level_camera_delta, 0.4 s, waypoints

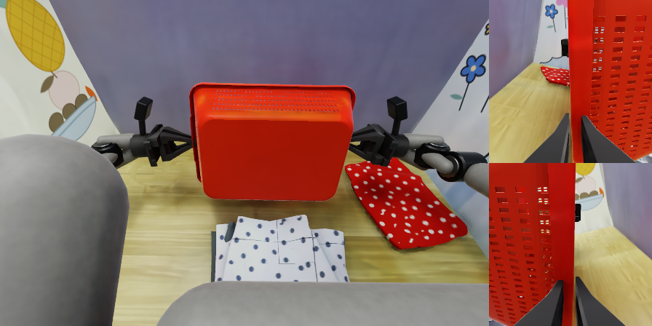R 235 370 434, -100 -7 4, 2 24 97, 10. L -124 372 435, 100 -7 3, 2 -24 -97, 10. Base. Camera 548, 0 71 70, 100 0 0

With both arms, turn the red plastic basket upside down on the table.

R502503508470505515490 L503503506469496486490 B500500500
